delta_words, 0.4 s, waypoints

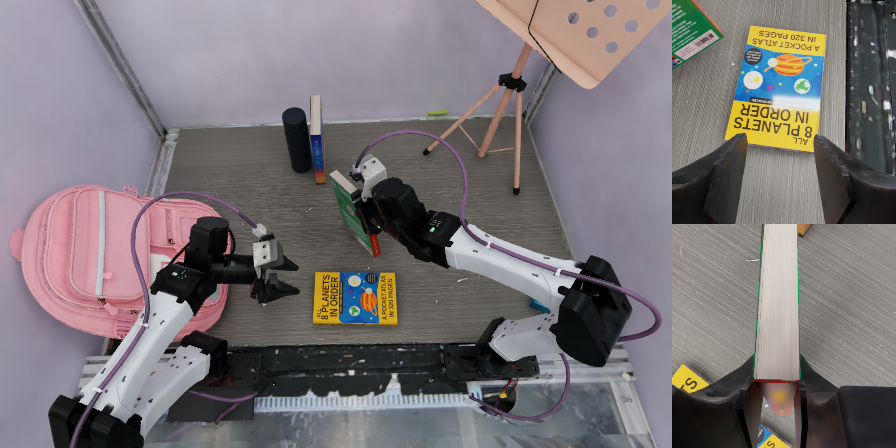R 31 759 484, -47 48 74, 82 -6 56, 20. L -115 777 330, 93 36 11, 12 0 -99, 45. Camera 964, -3 86 51, 100 4 0

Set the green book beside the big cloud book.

R left 12 up 35 away 76 tipaway 9 cw 22 tipleft 6 close 20 L left 2 down 6 away 5 ccw 2 tipleft 1 close 1
